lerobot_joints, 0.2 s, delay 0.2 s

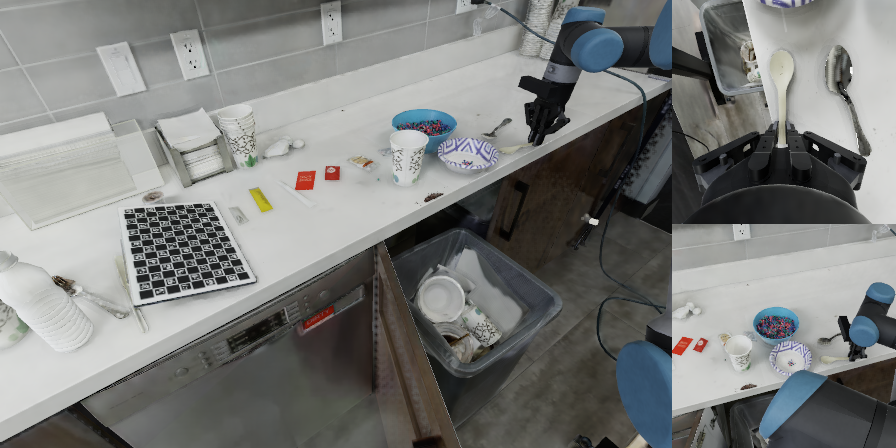R joints -224 -50 70 -108 -86 -123, 635 -396 22, 1 8 -100, 98 -18 0, 11. Camera 158 505 507, 66 -37 -65, -53 -85 -6
{"j1.pos": -223.5, "j2.pos": -49.7, "j3.pos": 69.8, "j4.pos": -107.9, "j5.pos": -86.3, "j6.pos": -123.2, "grip.pos": 12}

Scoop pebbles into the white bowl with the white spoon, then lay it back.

{"j1.pos": -223.5, "j2.pos": -49.7, "j3.pos": 69.9, "j4.pos": -108.0, "j5.pos": -86.3, "j6.pos": -123.2, "grip.pos": 52}
